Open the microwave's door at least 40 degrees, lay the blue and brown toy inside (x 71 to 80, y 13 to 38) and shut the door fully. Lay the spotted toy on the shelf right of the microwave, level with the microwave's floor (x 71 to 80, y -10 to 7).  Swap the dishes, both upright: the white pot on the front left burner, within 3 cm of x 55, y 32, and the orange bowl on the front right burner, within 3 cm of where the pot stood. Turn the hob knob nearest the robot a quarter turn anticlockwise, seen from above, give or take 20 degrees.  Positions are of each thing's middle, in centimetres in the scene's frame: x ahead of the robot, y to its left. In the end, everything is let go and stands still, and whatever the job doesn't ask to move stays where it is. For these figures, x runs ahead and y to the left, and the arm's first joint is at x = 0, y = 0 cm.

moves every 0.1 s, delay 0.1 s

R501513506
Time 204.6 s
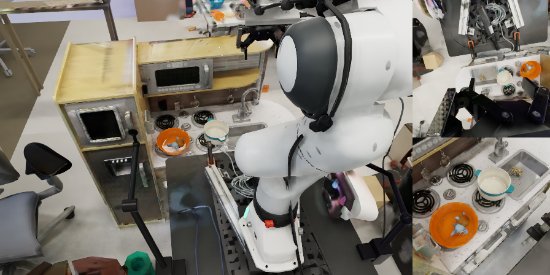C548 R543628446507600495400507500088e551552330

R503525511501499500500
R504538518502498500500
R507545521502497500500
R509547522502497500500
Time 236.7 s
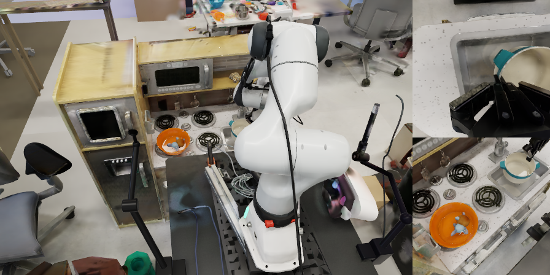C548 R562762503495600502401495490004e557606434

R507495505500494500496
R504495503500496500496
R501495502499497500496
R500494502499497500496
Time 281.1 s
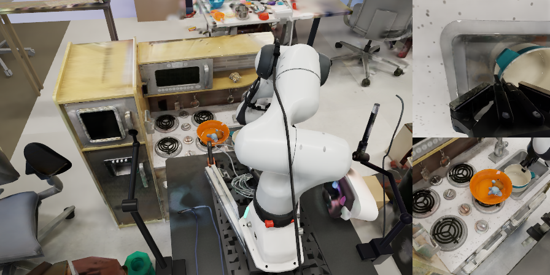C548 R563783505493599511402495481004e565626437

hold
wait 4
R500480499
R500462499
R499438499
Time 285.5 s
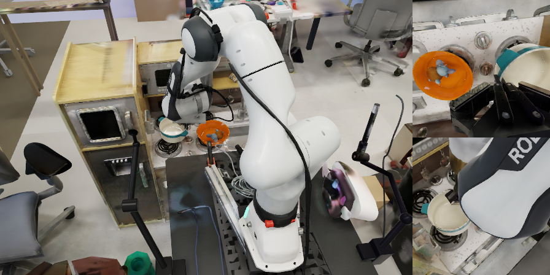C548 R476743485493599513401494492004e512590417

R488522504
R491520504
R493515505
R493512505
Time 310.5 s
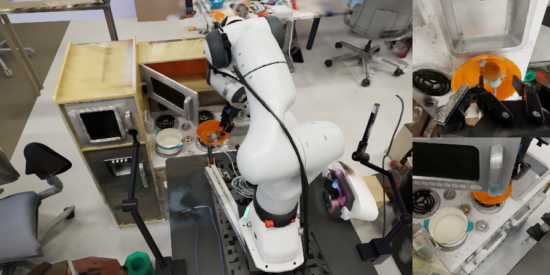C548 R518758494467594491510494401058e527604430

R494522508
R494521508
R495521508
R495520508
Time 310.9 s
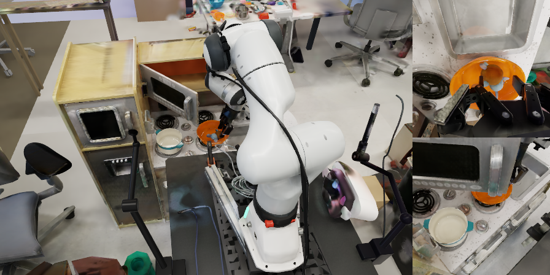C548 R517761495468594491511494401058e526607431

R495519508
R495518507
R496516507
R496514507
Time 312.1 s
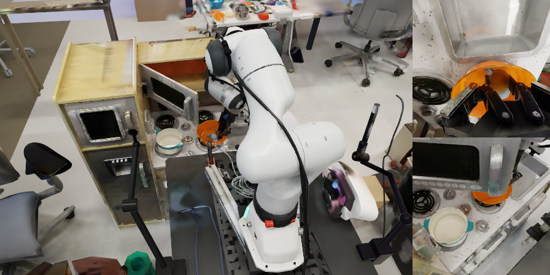C548 R516767497467594492511496401037e527612433

R500499499500500500483
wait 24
R501485500
R503471500
R504450501500502501490
R505432501500505501490
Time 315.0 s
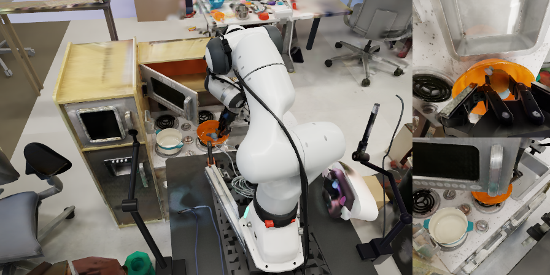C548 R516764497466594493510496401037e528609432

R499427500499512504490
R492429497498518506490
R485437495498523508490
R482445494498525509490
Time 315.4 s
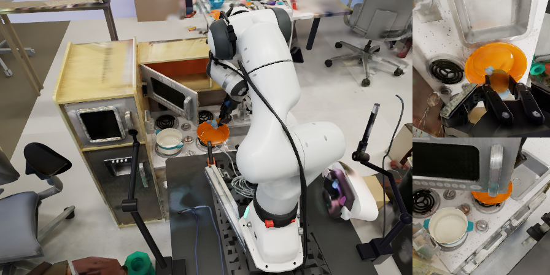C548 R516745500463593499500499400037e529595428

R480450495499527509490
R481452498500527509490
R481452500501527509490
R482450502502527509490
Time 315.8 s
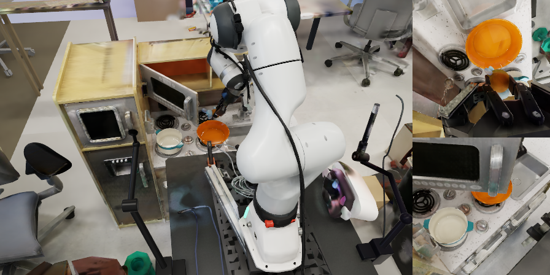C548 R510731499456589511475499403037e531583421

R483449503503527508490
R483449504503527508490
R483451504503526508490
R484453504503524508490
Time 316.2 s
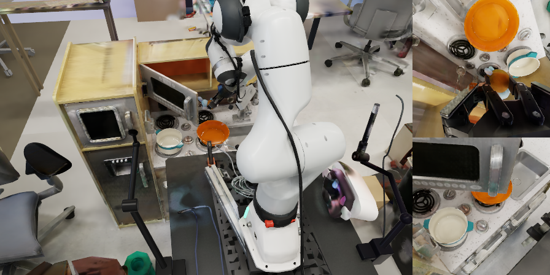C548 R505718500454585526451501413037e532574414

R487462505503520506490
R490469505502515505490
R493477505502510503490
R494483506502507502490
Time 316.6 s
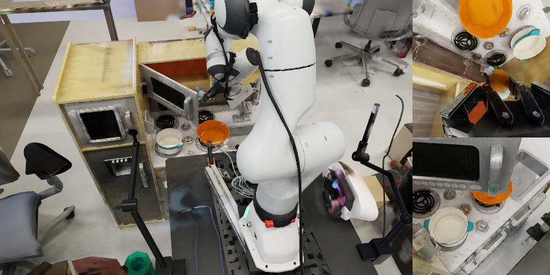C548 R501708500456582537435499424037e532568408

R496488507502505502490
R497492507501503501490
R497493508
R497494508
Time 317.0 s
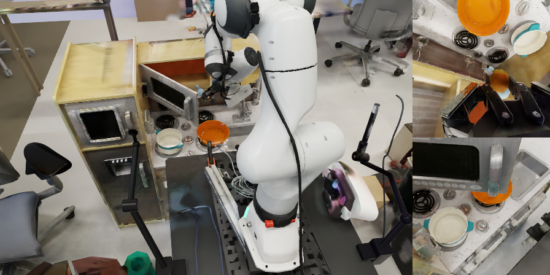C548 R501706499457581540431499427037e532567407

R497494508
R497494508
R497495507
R498497506
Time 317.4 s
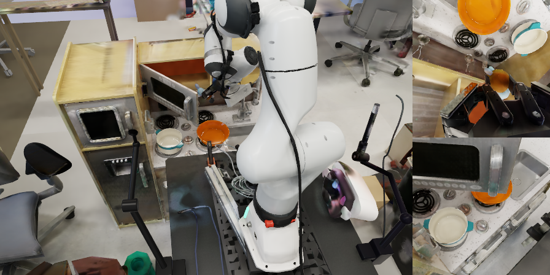C548 R500705500457581540431500427037e532567406

R499500504
R500501502
R501502501
R501503500
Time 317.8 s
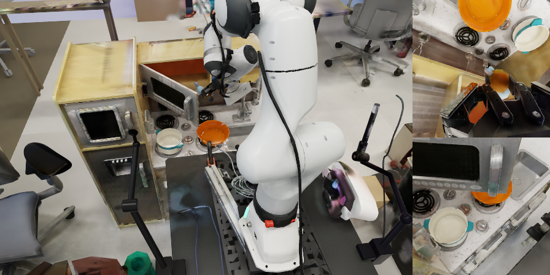C548 R500704501457580541431499428037e532567406

R501503500
R501503500
R501503500
R500503500
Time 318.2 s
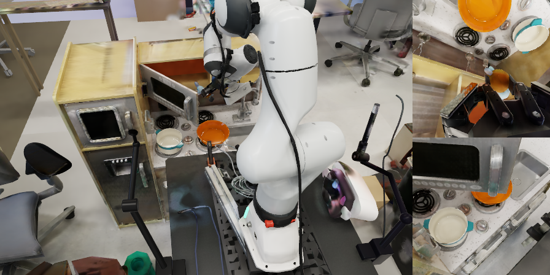C548 R500704501457580541431499428037e532567406

R501503500
R500503500
hold
hold
hold
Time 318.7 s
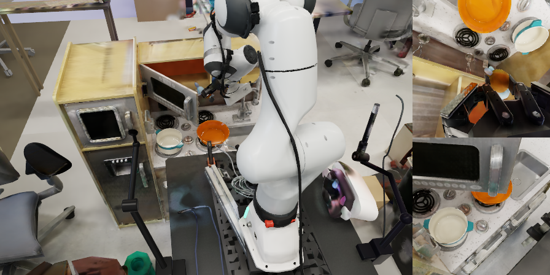C548 R500705501457581540431499428037e532567407

hold
hold
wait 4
R490500511503503503490
R480500523505506505490
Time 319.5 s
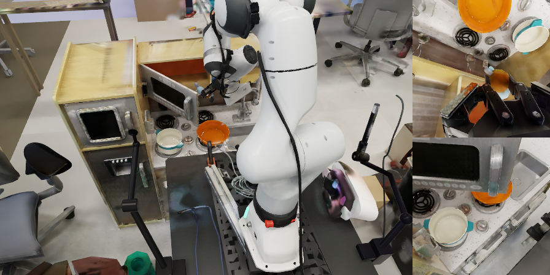C548 R500705501457581541430499428037e532567407

R481501522505505504490
R477503527507505504490
R474504531508506504490
R469504536509508505490
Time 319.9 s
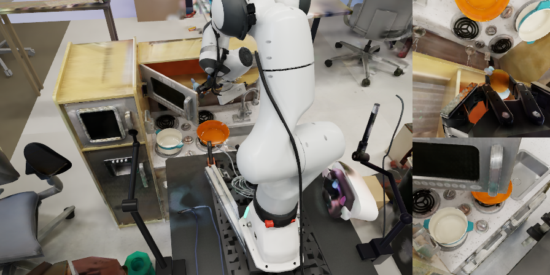C548 R494704507455576547426497433037e530570409

R475504532508507504490
R475504535509507503490
R475503538510507503490
R474501540511507504490
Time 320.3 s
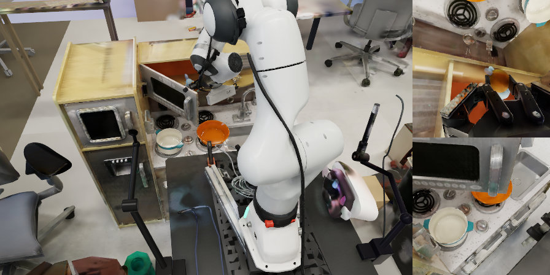C548 R485706515455571555420497440037e525575413

R477501535510506503490
R480502532509505502490e469522502
R483502529508504501490e469521500
R485501526508503501490
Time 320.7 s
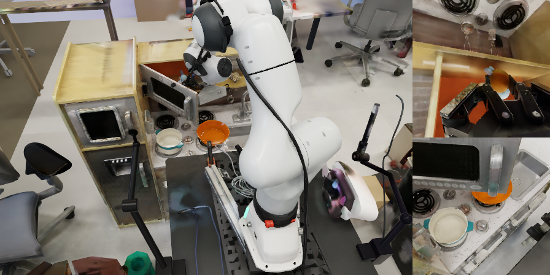C548 R479707523457565562416497446037e519581415

R486500523507502501490
R491499519506501501490
R494499518505501501490e481513497
R496499517505501501490e481512496
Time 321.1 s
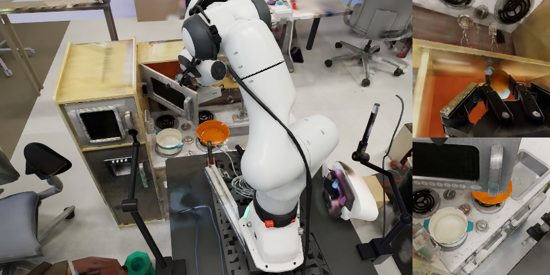C548 R475708527458563565415498447037e513586415

R495499515504501501490
R493499512503501501490
R494499512503501501490
R496500513503501501490
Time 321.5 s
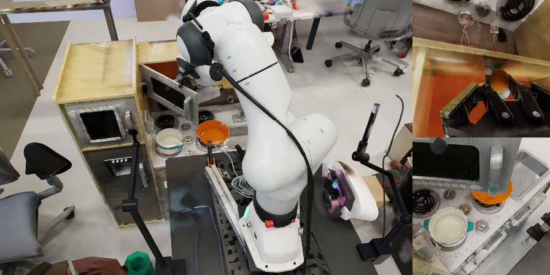C548 R474710529458562566415498448037e510588415

R498500511503501501490e488509498
R499500509e489507497
R499500507
R499500505
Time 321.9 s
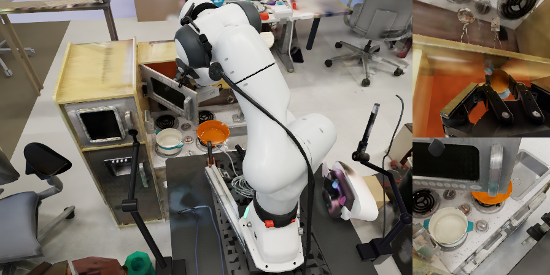C548 R473710531458562567414499448037e508590415

R499500505502500501523
R499500505502500501523
R499500504502500500523
R499499503502500500515
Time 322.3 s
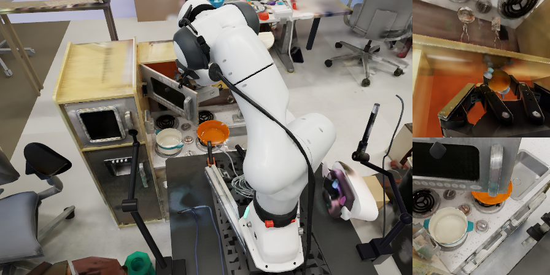C548 R473710531458561567414499448049e507590415

R498496503501500500507
R499494502
R500494501
R502496500
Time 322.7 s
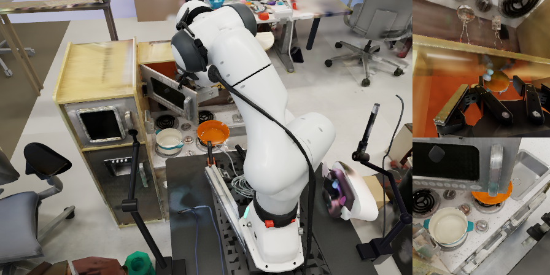C548 R472710532458560568414499448060e506591414

R502498499
R501498498
R501498498
R501498498
R501498498
R501498498
R501498498
R501499498
R501500497
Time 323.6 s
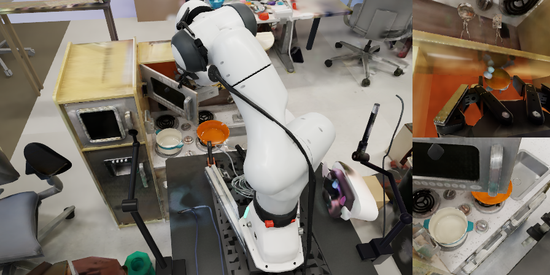C548 R473710533458560568414499448060e506591414

R501500497
R500501497
R500501497
R500501498
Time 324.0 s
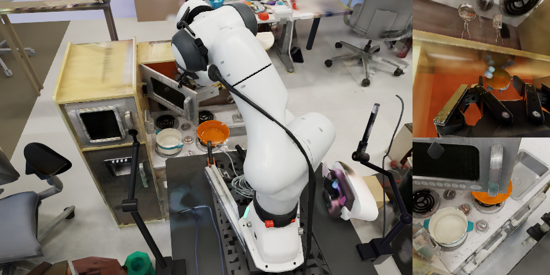C548 R473709532459560568414499449060e506591414

hold
hold
hold
hold
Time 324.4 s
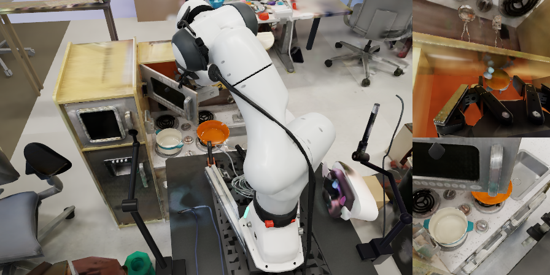C548 R473710532458560568414499448060e507590414

hold
R504493492
R510487484
R518483474498496498500
R525481466496493497500
R528481462494491496500
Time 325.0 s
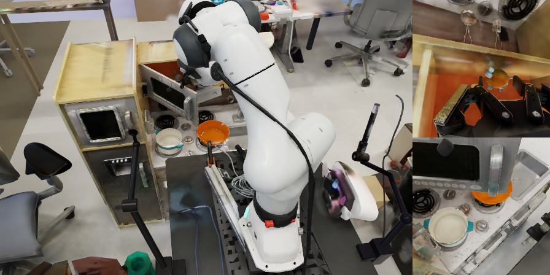C548 R476708528459562566415500447060e509586413

R531483460493491496500
R532485459492491496500
R533488458491491495500
R523491468493494497500
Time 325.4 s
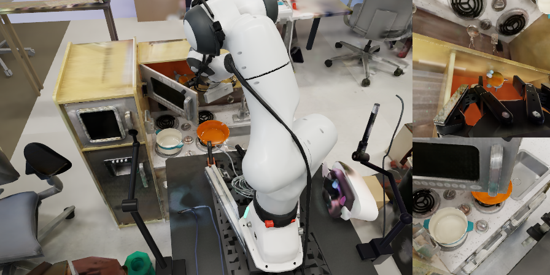C548 R486704518457569557421501439060e516577409

R522489468492495496492
R522488466491495495492
R526486462490494494494
R519488470493496496500
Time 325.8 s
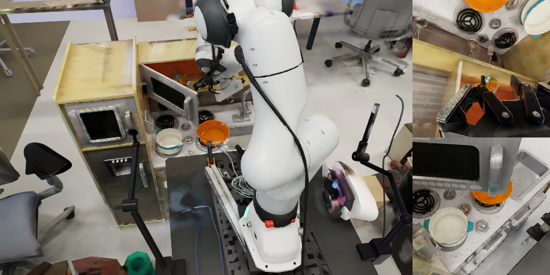C548 R494701509457577548426501432052e522570405

R518475466490501495492e514473470
R516468464488505493492
R512468467488506494492
R507464469489508495491
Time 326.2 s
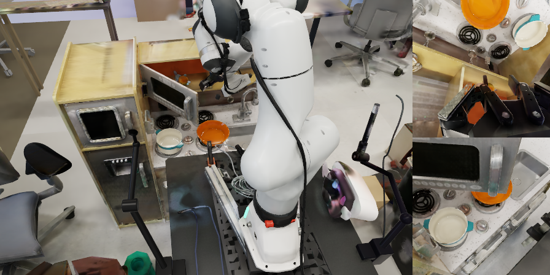C548 R500695501463584539428500431044e527563398

R505469472490509497491
R506469474489511497491
R505474475490511497500
R504471474489512497491
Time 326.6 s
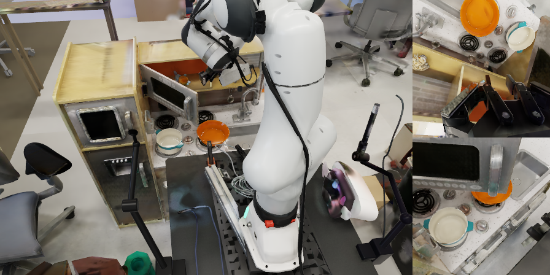C548 R501684496470589534424499435035e531556388

R504475474489512498491
R504470470486513498493
R505476472487512499500
R500469463486515500492
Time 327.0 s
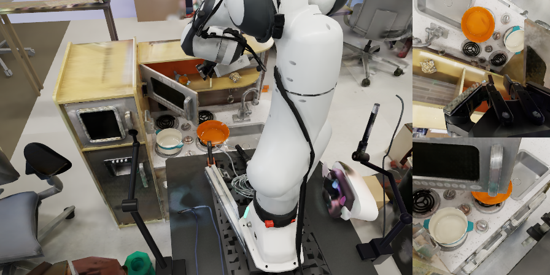C548 R501675491478593530418499443026e538552380

R494464454485518500492
R484472449488517501485
R477481449493515502492
R474492450496513503493
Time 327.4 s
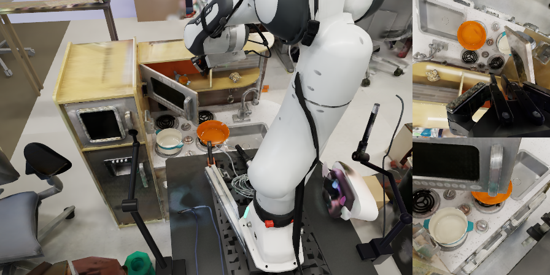C548 R497665482483595525411496455013e548549371

R483502462496510502500
R484506466498510501500
R483507470501510501500
R477507467503511501500
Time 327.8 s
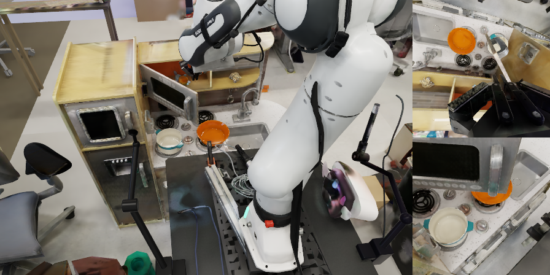C548 R489663470482595527408494461009e553548364

R483507474501509501500
R483511474501509502492
R483514475502510502492
R480518473503510501494
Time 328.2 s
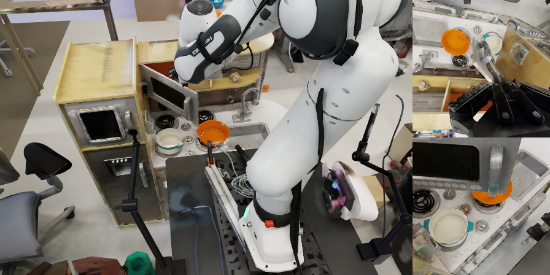C548 R480663462482593532406494466004e553547361

R487531480502509501500
R495540490500507500500
R503546501498506500500
R505543507497506499498
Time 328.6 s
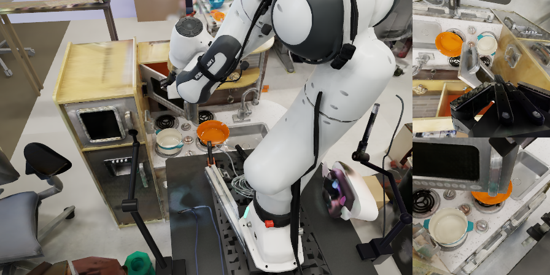C548 R474669454482591538405493470001e549547360

R504540509497505499498
R503535509497505499498
R502530510497504499498
R502526511497504499498
